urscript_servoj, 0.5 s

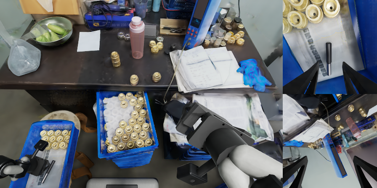R joints 45 68 126 -142 27 -40 -88, 275 -263 287, 77 -2 -63, 33 86 38, 89. L joints -10 84 -54 -109 64 28 6, 241 357 -225, 15 -6 -99, -30 -95 2, 44. Camera 139 -118 619, 52 -1 -86, -1 -100 1
servoj([0.7898, 1.1895, 2.1921, -2.4811, 0.4682, -0.7049, -1.5310]) # right
rq_move(2) # right
servoj([-0.1786, 1.4645, -0.9363, -1.9047, 1.1174, 0.4968, 0.1130]) # left
rq_move(129) # left

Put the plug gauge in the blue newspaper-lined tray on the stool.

servoj([-0.1820, 1.7465, -1.0526, -2.0892, 1.1173, 0.1473, 0.1025]) # left
rq_move(127) # left
